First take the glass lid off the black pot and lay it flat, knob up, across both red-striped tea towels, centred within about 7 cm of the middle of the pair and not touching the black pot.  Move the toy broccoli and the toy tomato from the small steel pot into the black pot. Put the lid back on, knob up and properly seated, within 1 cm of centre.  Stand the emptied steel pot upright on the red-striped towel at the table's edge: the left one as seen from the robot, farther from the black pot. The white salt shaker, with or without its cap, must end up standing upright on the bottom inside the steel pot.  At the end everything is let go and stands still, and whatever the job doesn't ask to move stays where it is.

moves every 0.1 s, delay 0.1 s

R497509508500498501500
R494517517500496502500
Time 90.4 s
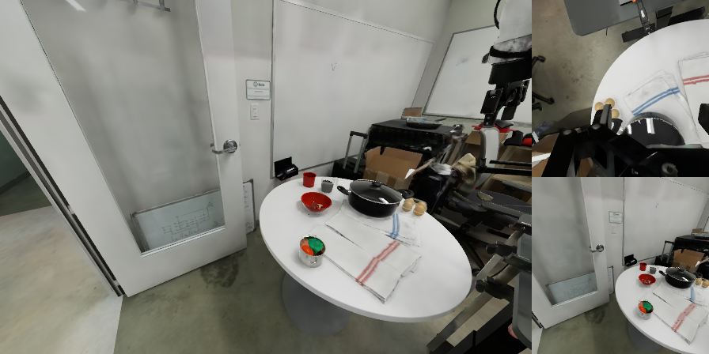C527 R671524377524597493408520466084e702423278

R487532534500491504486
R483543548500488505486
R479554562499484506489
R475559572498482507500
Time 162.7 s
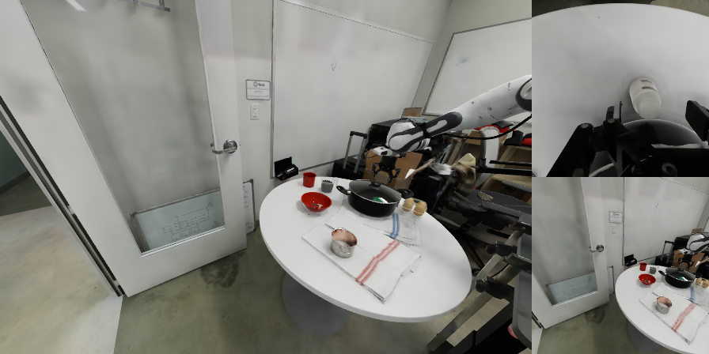C527 R677623474502600502565500424065e698504369

R501486499498498502500
R501486497497499502500
R501488495497498502500
R501489495497498502500
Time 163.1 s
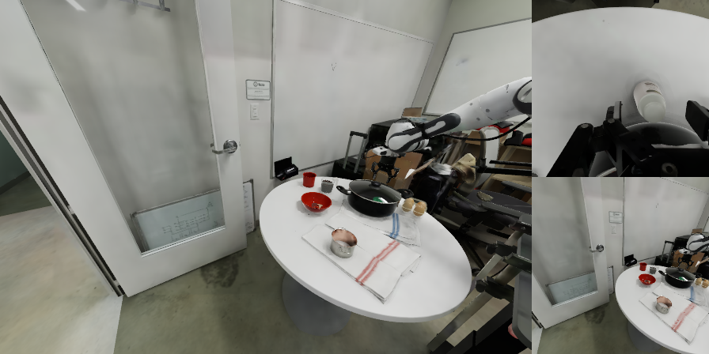C527 R677622476502600503565501424065e697506369

R501489494497498502500
R501490494497498502500
R501490494497498502500
R501490494496499502500
R502493493497499502500
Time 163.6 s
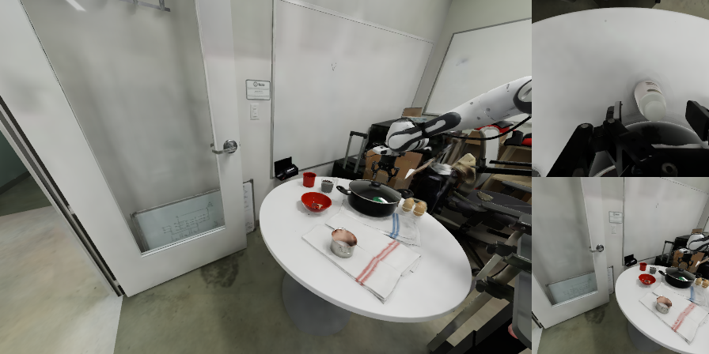C527 R677620476501600502566501425065e697505369

R501496494
R500499496
R499501497
R498501499
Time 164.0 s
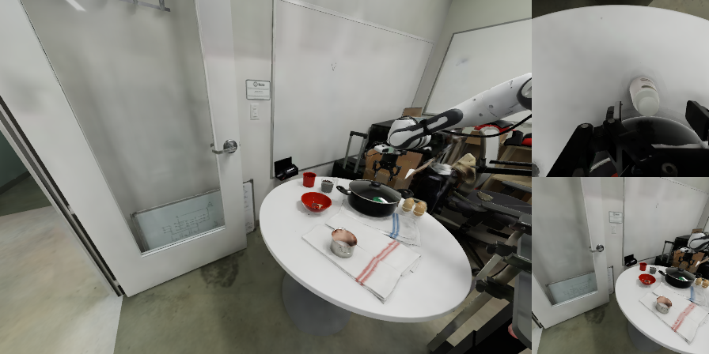C527 R677619474500600500567500425065e698503369

R498501500
hold
R499500502
R499500502
R499500502
R499500502
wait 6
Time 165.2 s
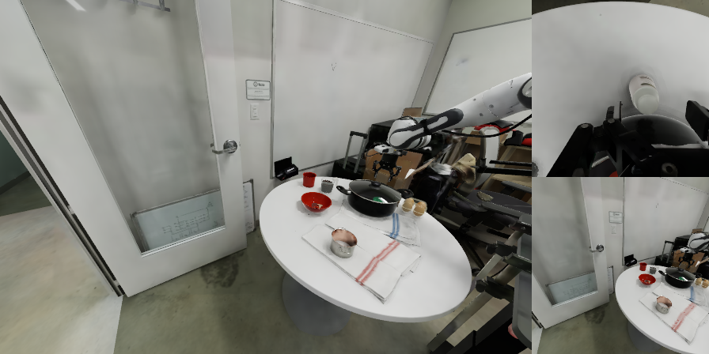C527 R677619474500600500567500425065e698503369

hold
R498510501
R496520501
R495531500
R494540500
R494545502
R495546505
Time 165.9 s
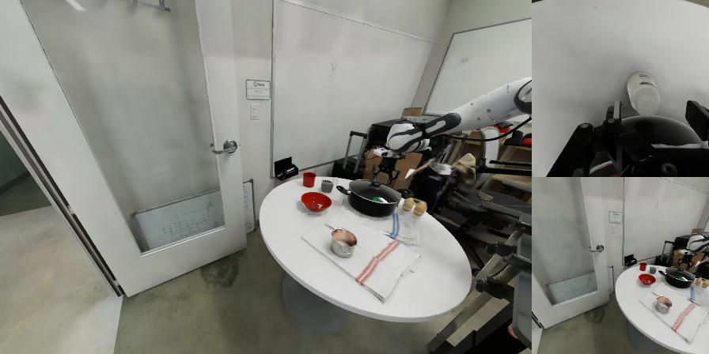C527 R676626471499600498566499425065e697508368

R497538505
R499529504
R500518505502500498500
R502510506502499498500
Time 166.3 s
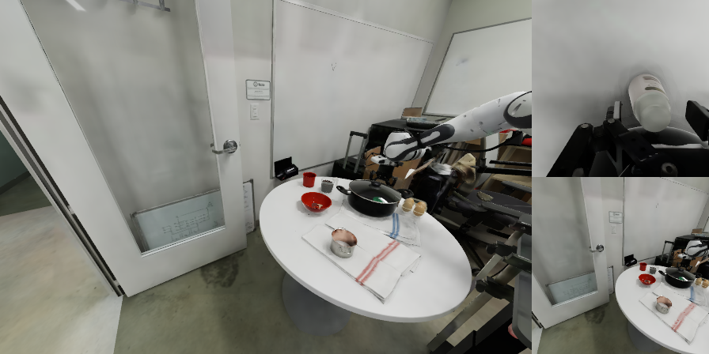C527 R674635470498600498566500425065e696515368

R502506507502499498500
R502505506502499498500
R502506504502499498460
R502506503501499498460
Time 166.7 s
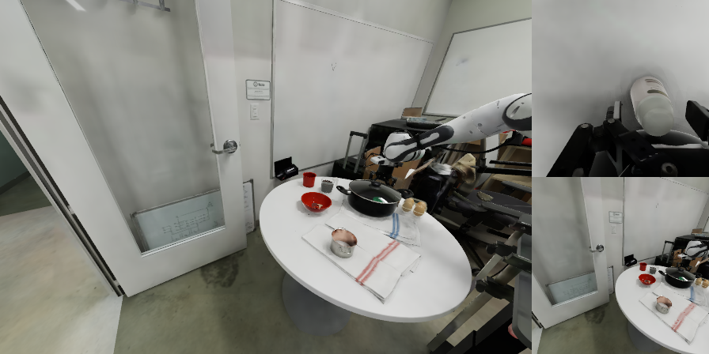C527 R675635471498600499566500425061e695517368

R501506503501499498460
R500505503501499499460
R500503502501500499460
R501502500500500500464
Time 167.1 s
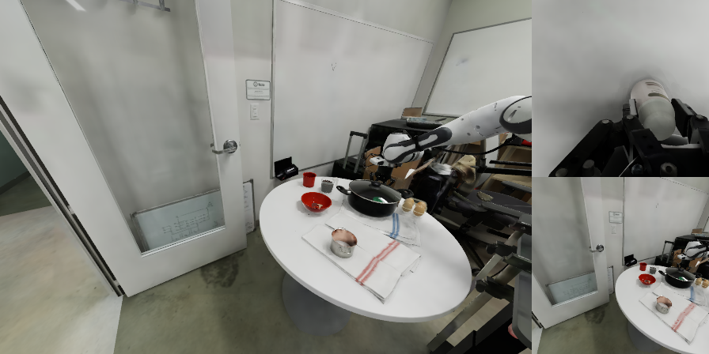C527 R674636472500600500567500425037e694518367

R502502499500500500464
R502502498499500500464
R502502498
R501502498
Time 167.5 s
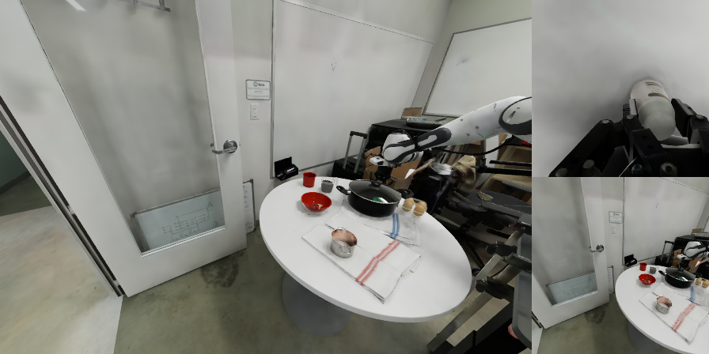C527 R675636473500600500567500425037e694519367

R501502497
R501502497
R501502497
R501502497
R501502497
R501502497
R500502497
R500502496
R500502496
R500502496
R502489495
R504476493
R506455495499501500490
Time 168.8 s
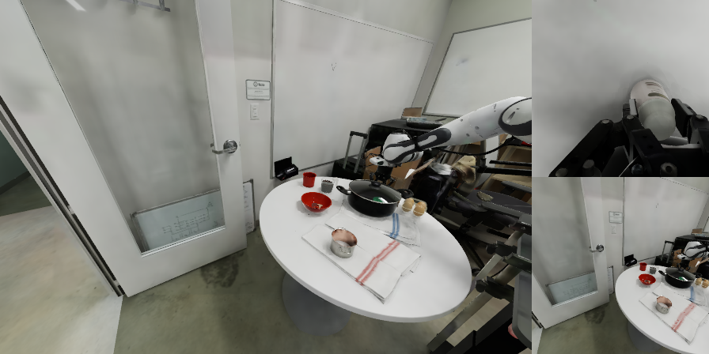C527 R675636473500600500567500425037e694517367

R507434497
R506411497499504500490
R503397492499506500490
R496393481497508501490
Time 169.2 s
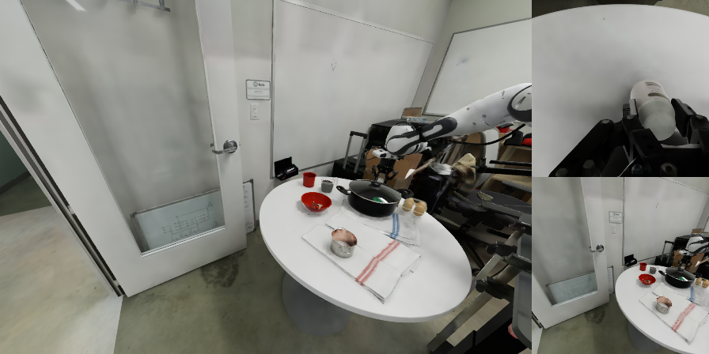C527 R677619477500600504566503425037e697505368

R490395470496509500490
R476414452495509500490
R464434438495508499490
R451461423495508499490
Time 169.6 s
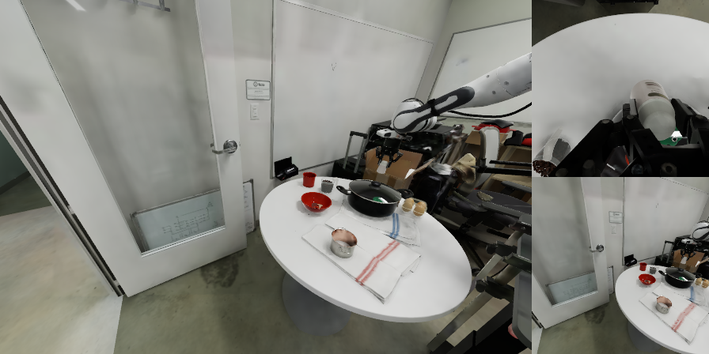C527 R671594475499600503560503420037e698484366

R443480414496509499490
R439490410498509498490
R439493408499509498490
R441491408500509498490
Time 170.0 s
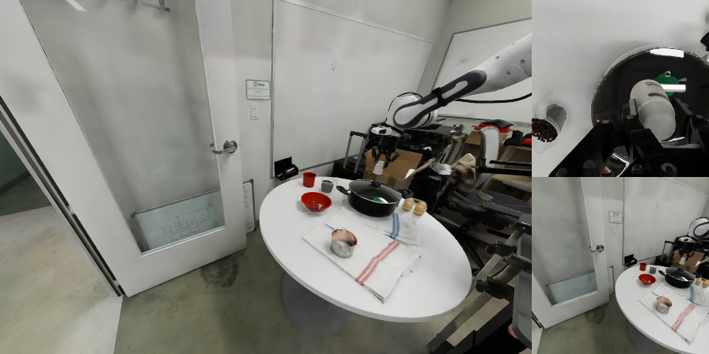C527 R651593455498600499554500416037e693469361

R444488409501510498490
R447486410501510498490
R448486411501509498490
R448486413502509498490
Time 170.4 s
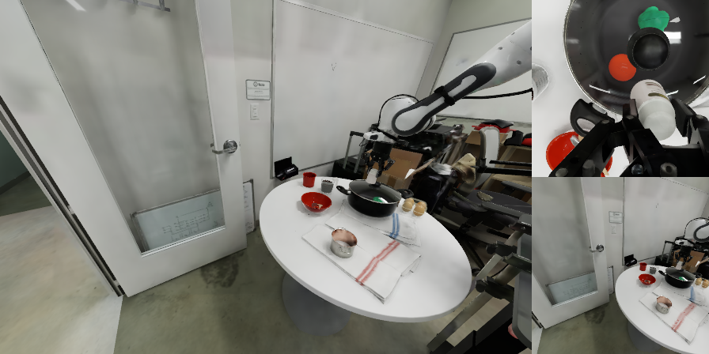C527 R631594433498600498547499412037e685461355

R448487414502509498490
R448488415502509498490
R448488416502509498490
R449489418502509498490
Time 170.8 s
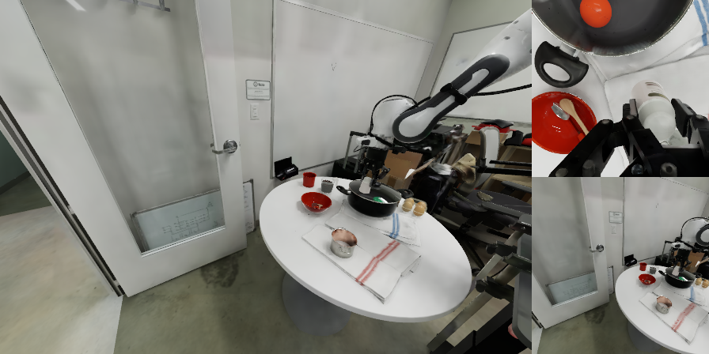C527 R611594411499600497540498408037e675455349

R449489420503509498490
R449490421503509498490
R450491422503509499490
R455504430503508499490
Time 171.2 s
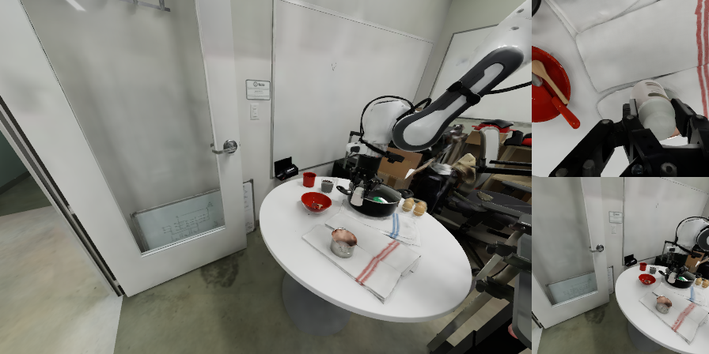C527 R591595389499600497533497406037e664454342

R461518438504507499490
R475537456504505499490
R485554470503503499490
R494553485502502500490
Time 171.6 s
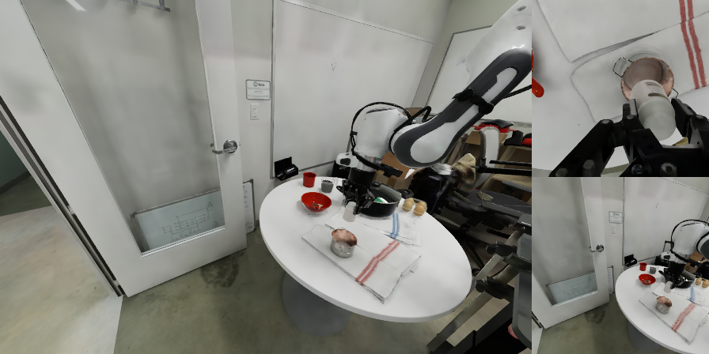C527 R579603372500600499529499404037e655457339

R498545496
R499526501
R498509502
R498494500
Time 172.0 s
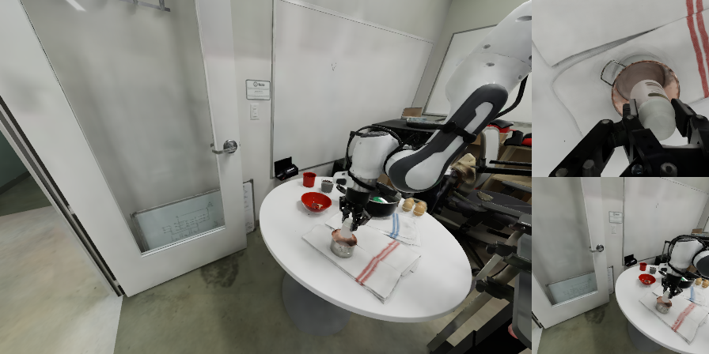C527 R579617372501600498528498404037e649465341

R499486497
R501486495
R502486494
R503487493
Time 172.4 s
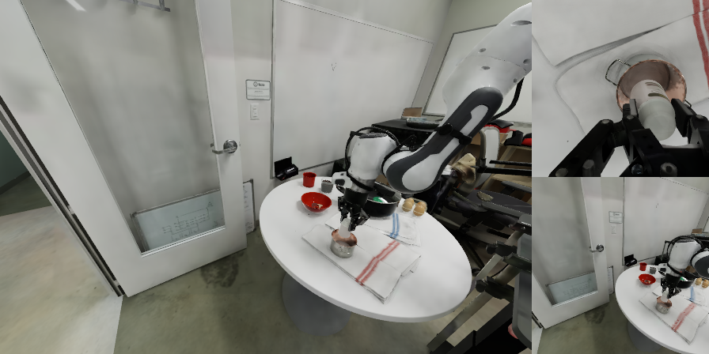C527 R578616373500600498528498404037e649466342

R503487493
R503487493
R503487493
R503488493
R504490493
R504493494
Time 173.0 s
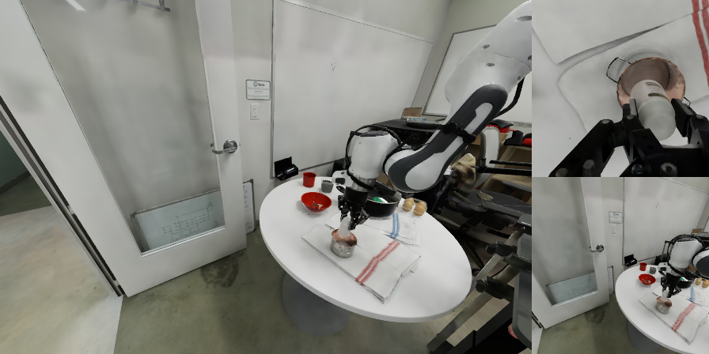C527 R578614372500600500527500404037e650464341

R504497496
R502500498
hold
R499502502
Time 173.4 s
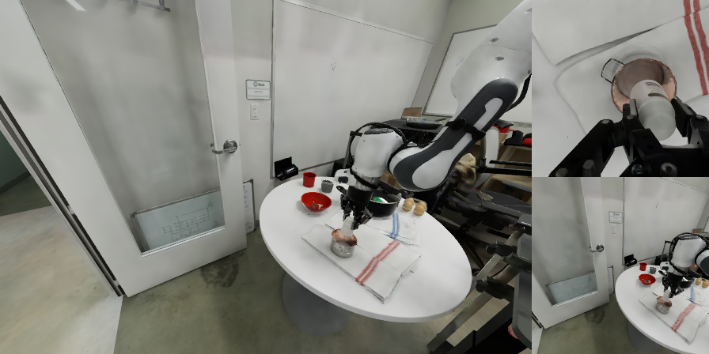C527 R579613371500600500527500404037e650462340

R499502502
R499502502
R499502502
R499502502
R498502502
R498502501
R498502501
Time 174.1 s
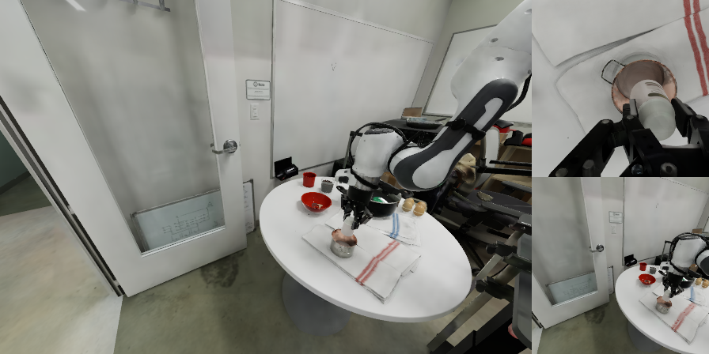C527 R579613371500600500527500404037e650463340

R498502500
R498502500
R498502500
R498502501
R498502501
R498501501
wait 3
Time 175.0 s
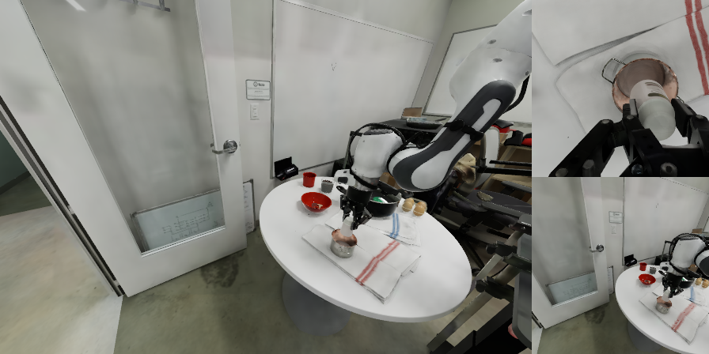C527 R579613371500600500527500404037e650464340

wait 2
R498508500
R495516500
R495529500
R495539500
R496546501
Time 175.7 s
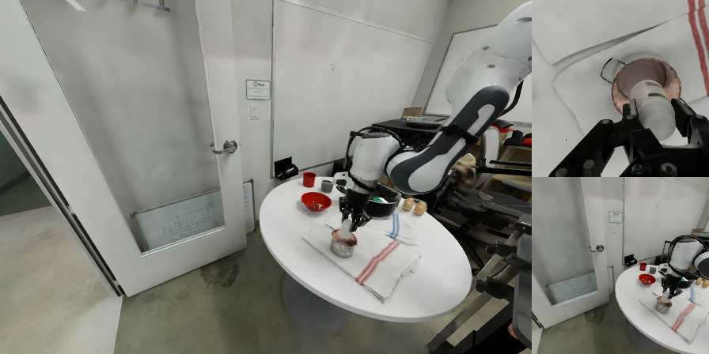C527 R578618371500600499527499404037e649468342

R497549503
R497541504
R496532504
R497521504
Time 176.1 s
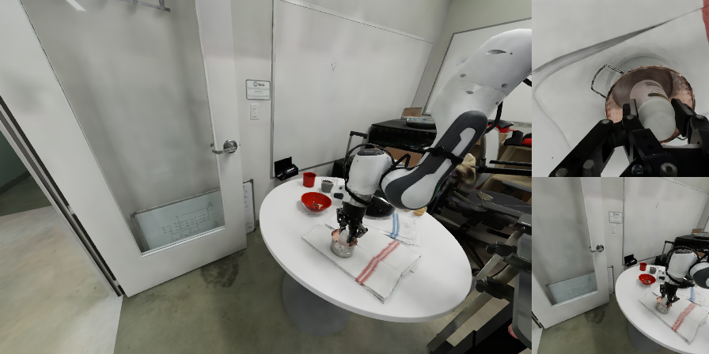C527 R578631370500600498528498404037e645476344

R498514504503501499490
R499507504503501499490
R499504504503502499490
R499501504502502499490
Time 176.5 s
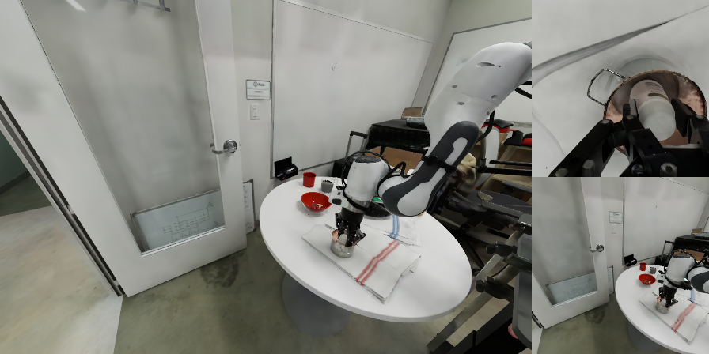C527 R578634370500600498528498404037e644480345

R500501504502502499490
R500501503
R501501502
R501501502
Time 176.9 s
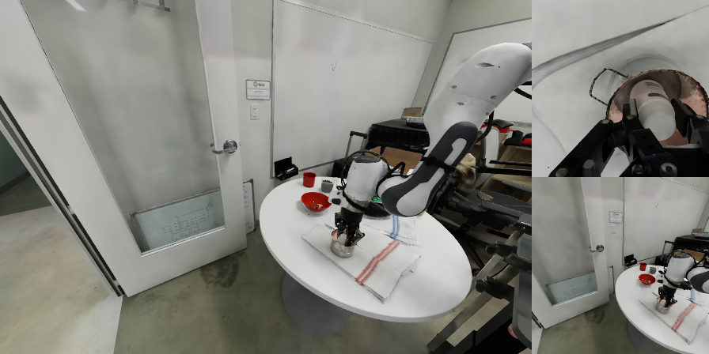C527 R578634371500600499528499404037e644480344

hold
hold
hold
R500499500500500501514
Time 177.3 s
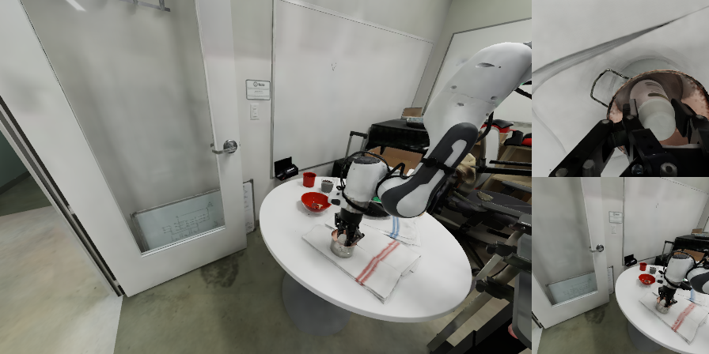C527 R578635371501600500527500404037e643480344

R501499500500500501512
R501499500500500501512
R501500499500500500505
R505488496
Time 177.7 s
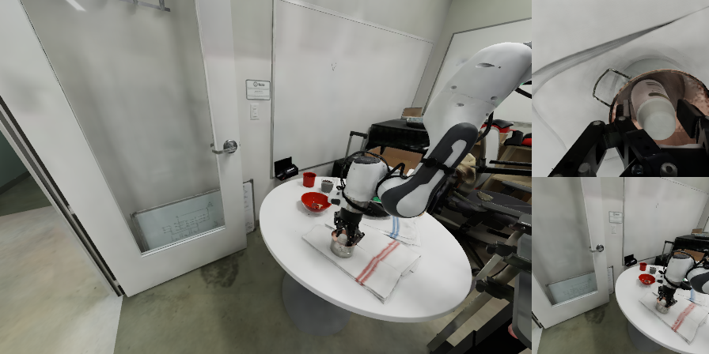C527 R578635371500600500527500404048e643480343

R508477493
R508464493
R508452493
R508441493
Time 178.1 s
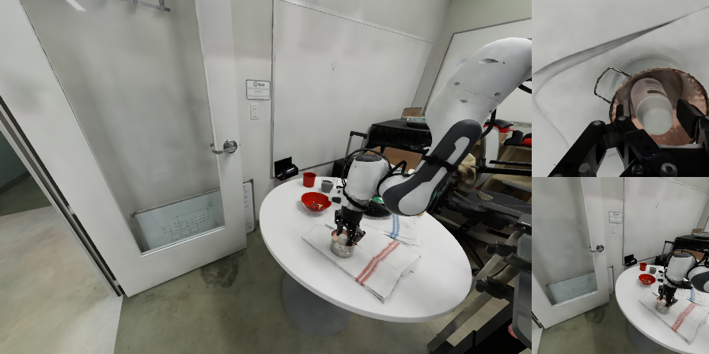C527 R577630371499600501527501404048e644476343

R510434493
R513430492498500498500
R514428491498500497500
R514441491497500497500
